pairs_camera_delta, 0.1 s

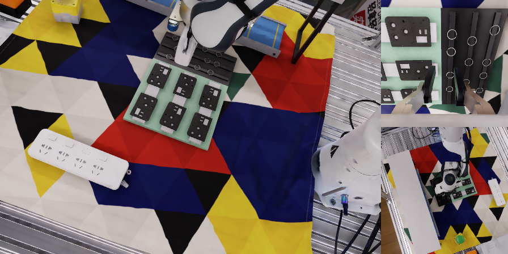R -8 -195 879, -17 44 88, 30 -83 48, 28. Camera 743, 18 -45 -87

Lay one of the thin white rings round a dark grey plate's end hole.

position x=-3 y=-2 z=+1 rotation rx=-0.3 ry=-0.7 rz=+0.2 grip=-1
